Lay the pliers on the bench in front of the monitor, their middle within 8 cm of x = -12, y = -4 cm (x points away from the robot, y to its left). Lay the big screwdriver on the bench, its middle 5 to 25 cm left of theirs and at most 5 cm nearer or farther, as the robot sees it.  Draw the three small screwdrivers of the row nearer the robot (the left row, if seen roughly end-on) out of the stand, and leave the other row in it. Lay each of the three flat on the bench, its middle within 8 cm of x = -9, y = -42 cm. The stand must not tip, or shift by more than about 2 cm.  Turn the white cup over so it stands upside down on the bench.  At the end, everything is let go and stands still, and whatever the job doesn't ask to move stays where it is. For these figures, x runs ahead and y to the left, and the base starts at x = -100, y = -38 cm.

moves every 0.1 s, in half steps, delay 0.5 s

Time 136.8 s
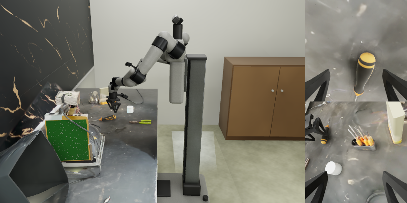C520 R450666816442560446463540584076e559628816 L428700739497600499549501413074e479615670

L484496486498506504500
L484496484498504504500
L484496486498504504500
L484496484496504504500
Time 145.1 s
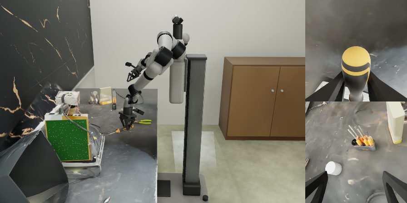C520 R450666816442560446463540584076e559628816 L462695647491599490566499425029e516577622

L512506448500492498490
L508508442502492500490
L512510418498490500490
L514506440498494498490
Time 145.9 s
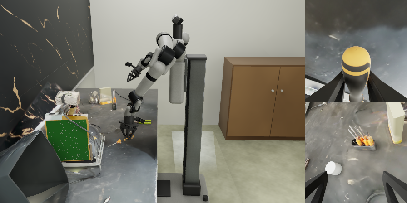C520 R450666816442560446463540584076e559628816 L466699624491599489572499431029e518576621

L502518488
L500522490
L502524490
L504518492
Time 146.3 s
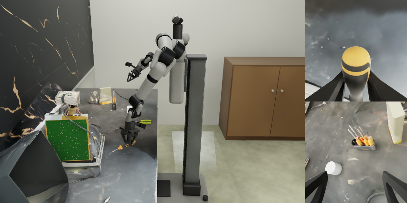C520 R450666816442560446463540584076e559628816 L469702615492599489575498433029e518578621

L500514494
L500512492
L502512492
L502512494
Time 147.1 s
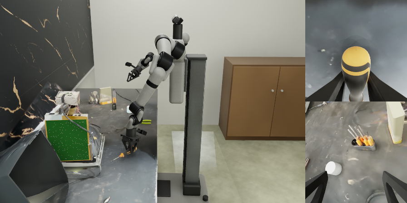C520 R450666816442560446463540584076e559628816 L471710609493599489575498434029e516584621

hold
hold
hold
hold
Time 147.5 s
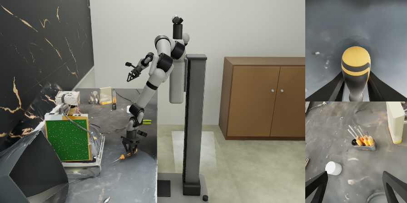C520 R450666816442560446463540584076e559628816 L471711609493599489575498434029e515586622

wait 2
L500498500500500502525
L500496500500500502525
L502496500500500500523
L502496500500500500505
L502470500
L500444498
L498430514498504498500
L501432530498506498500
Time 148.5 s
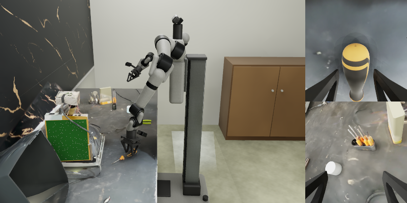C520 R450666816442560446463540584076e559628816 L471711609492599489575499434050e516585621

L504460560502510496500
L506484566502512496500
L506494570502514496500
L505496544500510496500
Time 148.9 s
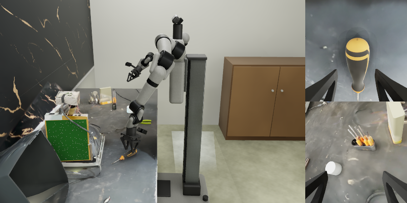C520 R450666816442560446463540584076e559628816 L470704609492599488574498433053e517580621

L499496544500510498500
L500498558500512498500
L504500582502516496500
L502502560502512498500
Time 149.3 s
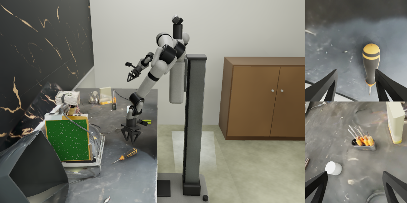C520 R450666816442560446463540584076e559628816 L471699621493599491569498427053e519575621

L500500552502510498500
L502498558500512496500
L504500580502516496500
L500498562502512498500
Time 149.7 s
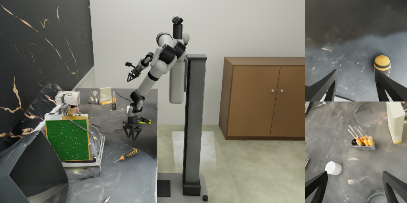C520 R450666816442560446463540584076e559628816 L472699634495600492562497421053e519575621

L502498554500510498500
L502498560500512498500
L504500580504516496500
L502500562504512496500
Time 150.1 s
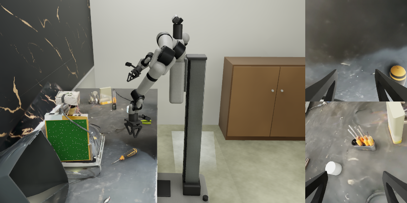C520 R450666816442560446463540584076e559628816 L472700643497600493556496417053e518577622

L502498554500512498500
L504498562500514498500
L507498584504516496500
L502498560502510496500
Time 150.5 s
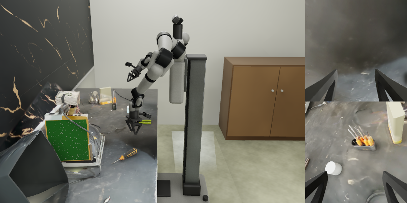C520 R450666816442560446463540584076e559628816 L473700655498600495549496413053e515579623

L504500556500510496500
L508500564500514496500e484532508
L506500582504516496500e480538513
L508500560504510496500
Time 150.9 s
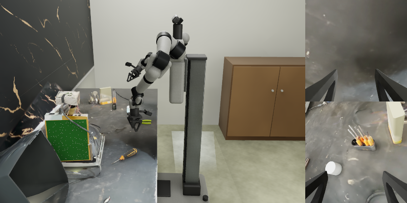C520 R450666816442560446463540584076e559628816 L473701667499600496541496409053e512583624

L506500554502512496500
L506500562500514496500
L504500582502516498500
L504498558502510498500
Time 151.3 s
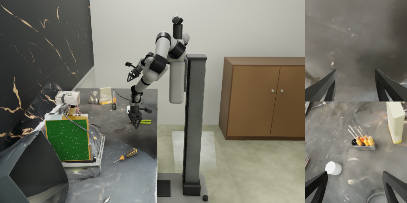C520 R450666816442560446463540584076e559628816 L473701679501600496533496406053e508589626

L504500554502510496500
L504502558500512496500
L506500574502516496500
L508498558502512496500
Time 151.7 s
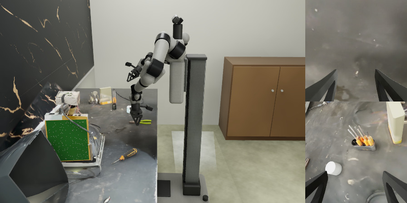C520 R450666816442560445463540584076e559628816 L474702691503600498525497403053e504595629

L503500542502508498500
L503500536500508498500
L505500538500508496500
L503498534500506496500
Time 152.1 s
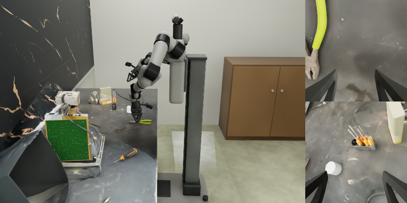C520 R450666816442560445463540584076e559628816 L475703703505600498516497401053e500601633

L503498524500504498500
L505498518
L504498516500504498500
L504500516
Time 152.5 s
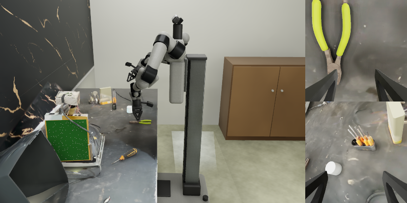C520 R450666816442560445463540584076e559628816 L475703713506600499509499400053e496606638

L502498516500504498500
L502498516
L502498510
L502498504
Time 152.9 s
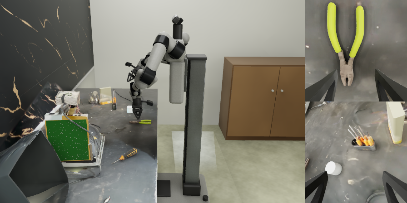C520 R450666816442560445463540584076e559628816 L475703717507600500506499400053e494608641

hold
hold
hold
L490514500
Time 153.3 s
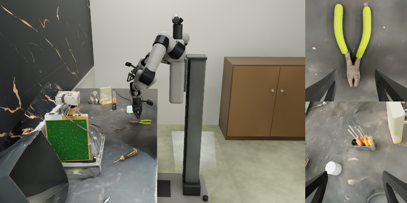C520 R450666816442560445463540584076e559628816 L475703720507600500504500400053e493609642

L482528503
L482530505
L492514510
L490510508
L488512508
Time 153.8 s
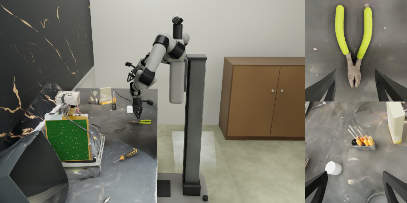C520 R450666816442560445463540584076e559628816 L475704720507600499505499400053e493610643

L488514504
L492512506
L492510506
L492510506
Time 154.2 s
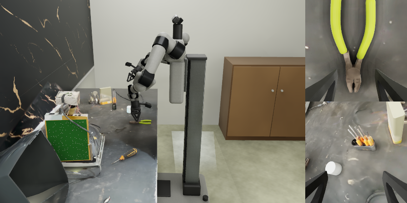C520 R450666816442560445463540584076e559628816 L473709720508600499505498400053e492613646

L492508506
L494506506
L496500506
L498498506
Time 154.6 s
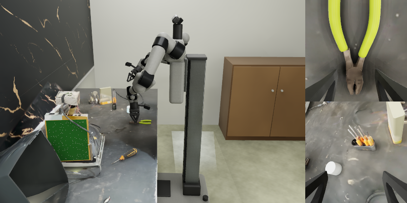C520 R450666816442560445463540584076e559628816 L470712720508600499505498400053e492615648

L500498504
hold
hold
L500496502
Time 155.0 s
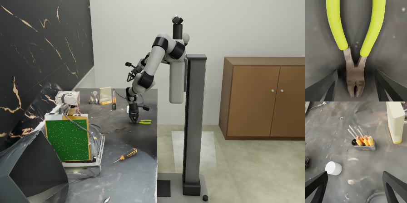C520 R450666816442560445463540584076e559628816 L469714720508600499505498400053e491616649

hold
hold
L500500500500498500460
L500504500500498500460
L500502500500500500461
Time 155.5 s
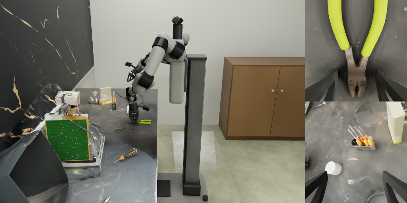C520 R450666816442560445463540584076e559628816 L469714721508600499505499400053e491616649

L498500500500500500477
L498500500500500500477
L498500500500498500477
L498474498
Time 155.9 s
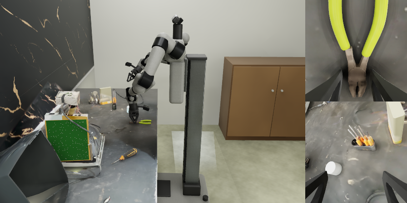C520 R450666816442560445463540584076e559628816 L469714721508600499505499400031e491616649

L498448498
L495434476498496500490
L489434456498494502490
L488462426496490500490
L488484416496486500490
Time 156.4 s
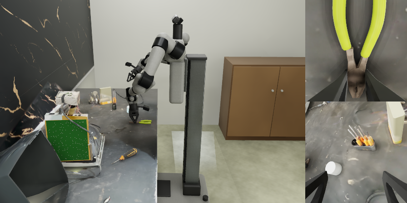C520 R450666816442560445463540584076e559628816 L469714721508600500505499400023e492615648

L488494420498486500490
L488492426500486500490
L484488428500488500490
L486490424500488500490
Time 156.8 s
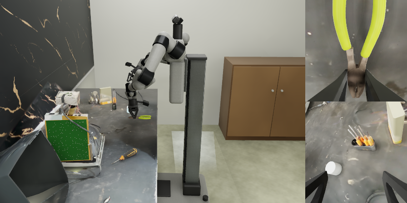C520 R450666816442560445463540584076e559628816 L468703717508600501507500400023e492609643

L491492450500492500490
L490494448500490500490
L490492442502488500490
L486494420500486500490
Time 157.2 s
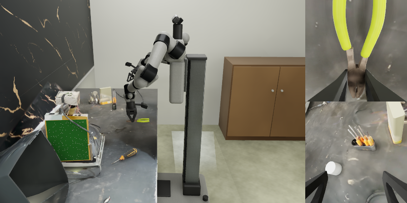C520 R450666816442560445463540584076e559628816 L466703699508600500518498402023e497601635

L490494444498490500490
L488494446498490500490
L488492442502490500490
L484492424500486500490
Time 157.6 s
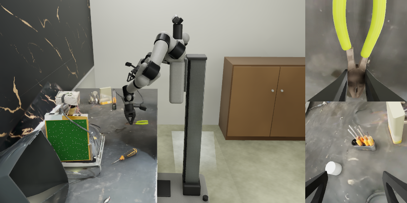C520 R450666816442560445463540584076e559628816 L465703690508600501523499403023e500598632

L488494438496490500490
L490492448500490500490
L488492446502490500490
L484492424500486500490
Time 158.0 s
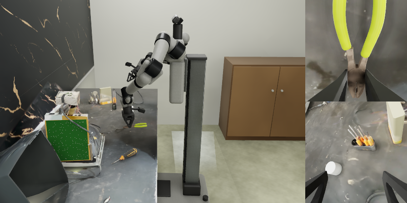C520 R450666816442560445463540584076e559628816 L463703679508600503529500404023e503593629

L492496438498490500490
L495494450500490500490
L492496446502490500490
L488496428500486500490
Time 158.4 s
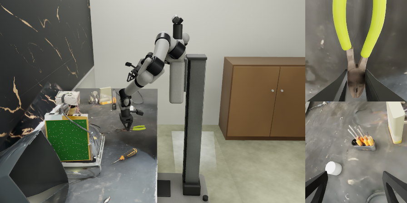C520 R450666816442560445463540584076e559628816 L461703668508600502535499406023e505591627

L492496438498490500490
L495494450500490500490
L490494446502490500490
L488496426500486500490
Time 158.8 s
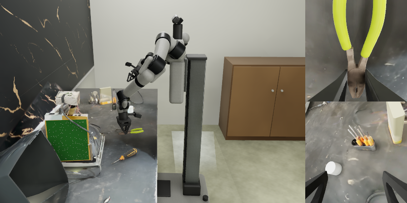C520 R450666816442560445463540584076e559628816 L459703656507600503541499409023e506589626

L492496446498490500490
L495504458500494500490
L491512460502496500490
L491518450500494500490
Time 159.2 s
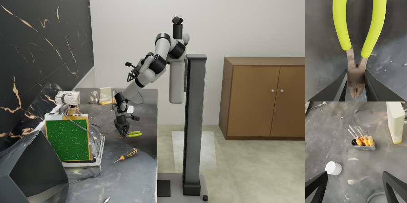C520 R450666816442560446463540584076e559628816 L457703644507600503547499412023e507588625

L497510474
L496514494
L494518498
L492518494
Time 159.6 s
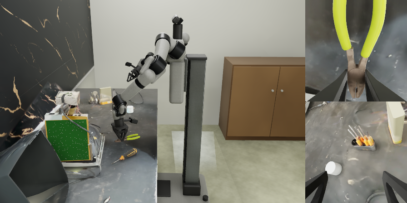C520 R450666816442560445463540584076e559628816 L456704633507600503553499415023e507589625

L496512492
L496510494
L494508498
L494508496
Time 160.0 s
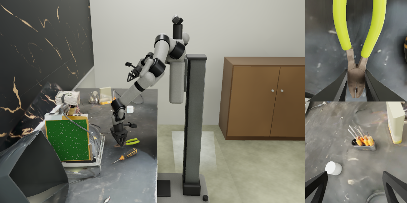C520 R450666816442560445463540584076e559628816 L455709627507600503555499416023e505594626

L494508496
L496506498
L496500502
L496496504
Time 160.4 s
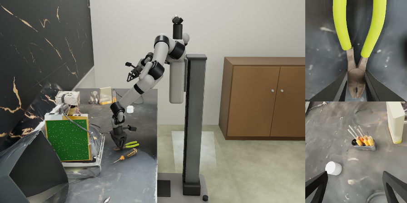C520 R450666816442560445463540584076e559628816 L455712625508600503555498416023e504597627

L494496502
L494496502
L494494502
L498496502
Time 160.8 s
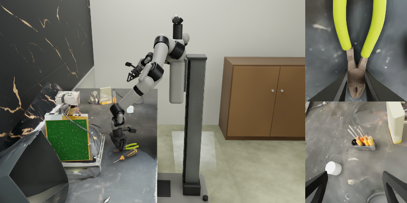C520 R450666816442560445463540584076e559628816 L455714624508600503555498416023e503599628

hold
hold
hold
R494508494500500510460 L500496500500498500527
R486516488503500520460 L500496500500498500527
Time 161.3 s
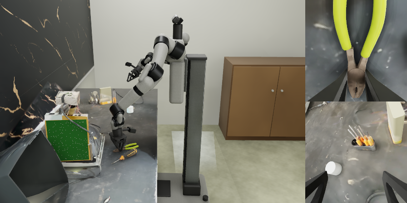C520 R450666816442560445463540584076e560629816 L455714624508600503555499416023e503599628

R481532481503502528460 L500496500498500500524
R479538481503502534475 L500496498498500500506
R477540479503502538491e515544450 L500470496
R478540485505504536500e504544448 L502448496
R475536483503502538500 L496432494500492500500
R471528483505502540500 L494430494502484498500
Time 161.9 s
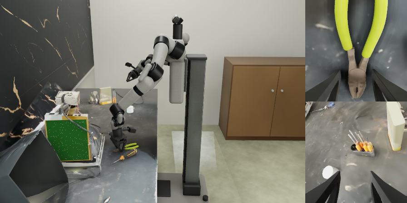C520 R447667814436554446458534584033e561631814 L454714624507600504555499416046e503599628

R467528483505502538500 L496448498506474496500
R467532479503502536500 L498464502510468496500
R453526477503502526500 L500476504510468494500
R443520470502500516500 L502480502508470492500
